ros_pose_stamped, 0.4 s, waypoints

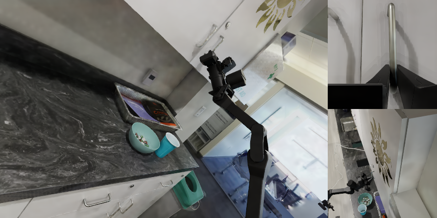R 647 -26 549, 87 6 49, 8 -100 -1, 6. Camera 118 584 440, 61 -73 -29, -44 -63 64
pose: {position: {x: 0.6466, y: -0.0260, z: 0.5495}, orientation: {x: -0.502, y: -0.015, z: -0.864, w: 0.037}}
gripper: {position: 0.0059}

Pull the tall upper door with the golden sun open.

pose: {position: {x: 0.6228, y: -0.0305, z: 0.5491}, orientation: {x: -0.502, y: -0.015, z: -0.864, w: 0.037}}
gripper: {position: 0.0000}
